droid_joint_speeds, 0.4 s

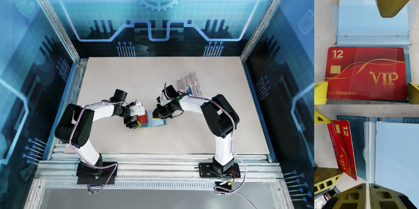R joints 36 113 66 -20 -39 35, 275 23 42, -12 69 -72, 10 -71 -70, 3. L joints -19 97 45 -16 32 56, 284 115 29, 12 -60 -80, -99 -15 -3, 84. Camera -159 -6 953, 50 1 -87, 1 -100 -1

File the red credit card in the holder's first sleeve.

[0.00, 0.00, 0.00, 0.02, 0.00, 0.01, 1.00, 0.00, 0.00, 0.00, 0.00, 0.00, 0.00, 0.21]
